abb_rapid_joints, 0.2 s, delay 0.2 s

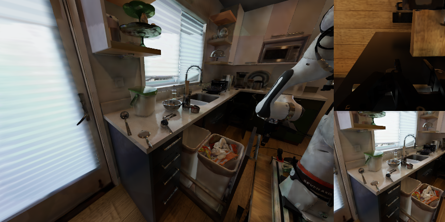R joints -11 0 -54 -166 7 166 -72, 135 -314 -94, 0 0 -100, 2 100 0, 35. Camera 234 582 377, 62 -69 -37, -74 -67 1
MoveAbsJ [-10.9,0.3,-54.2,-165.9,6.7,166.2,-71.5], vmax, fine, tool0;
g_MoveTo 35.5;

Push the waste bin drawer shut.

MoveAbsJ [-8.8,2.3,-51.7,-163.9,11.6,165.3,-71.7], vmax, fine, tool0;
g_MoveTo 36.1;
